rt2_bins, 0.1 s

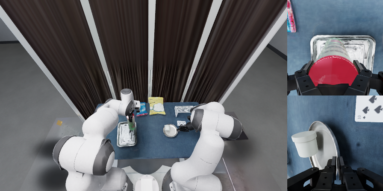R 428 -294 37, 2 73 -68, -6 -68 -73, 4. L 453 143 229, -1 0 -100, -99 -12 1, 64. Camera -105 2 1150, 66 3 -75, 1 -100 -3

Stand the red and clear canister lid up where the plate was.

0 128 128 128 128 128 128 191 128 128 128 128 128 128 184
